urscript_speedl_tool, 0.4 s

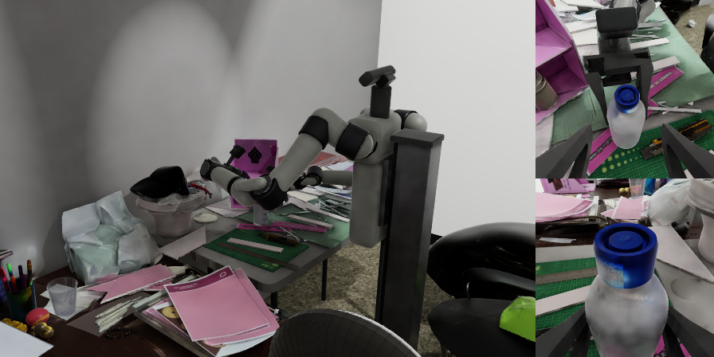R -24 754 1806, -68 26 -68, -71 0 71, 53. L -75 658 1769, 71 48 51, 58 0 -81, 55. Camera 871, 0 34 94, 100 0 0

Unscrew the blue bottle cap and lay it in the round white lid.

speedl(in_tool([-0.002, -0.001, -0.002, 0.00, 0.00, 0.00]), a=5) # right
rq_move(218) # right
speedl(in_tool([0.000, 0.000, 0.000, 0.00, 0.00, 0.00]), a=5) # left
rq_move(99) # left
